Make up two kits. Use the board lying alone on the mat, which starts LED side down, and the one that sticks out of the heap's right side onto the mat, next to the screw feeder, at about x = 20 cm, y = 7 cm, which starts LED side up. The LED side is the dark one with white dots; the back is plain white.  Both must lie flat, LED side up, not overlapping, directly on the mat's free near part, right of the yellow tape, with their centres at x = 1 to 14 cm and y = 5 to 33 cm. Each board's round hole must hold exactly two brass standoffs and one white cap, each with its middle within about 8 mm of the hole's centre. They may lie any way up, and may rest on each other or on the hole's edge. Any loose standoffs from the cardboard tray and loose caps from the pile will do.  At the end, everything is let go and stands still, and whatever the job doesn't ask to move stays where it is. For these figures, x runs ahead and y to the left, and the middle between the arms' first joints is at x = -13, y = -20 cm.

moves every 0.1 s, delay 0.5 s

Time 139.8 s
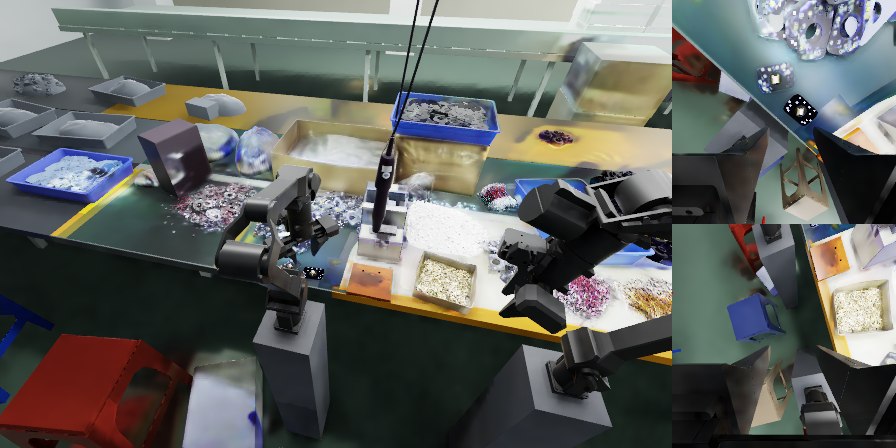C544 R570620325462593501545518588052 L477661386500600500585500552050

hold
hold
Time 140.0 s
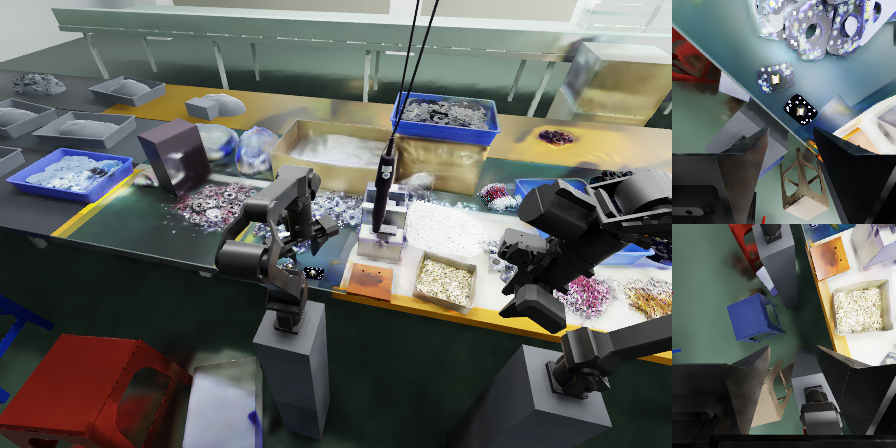C544 R570620325462593501545518588052 L477661386500600500585500552050

done
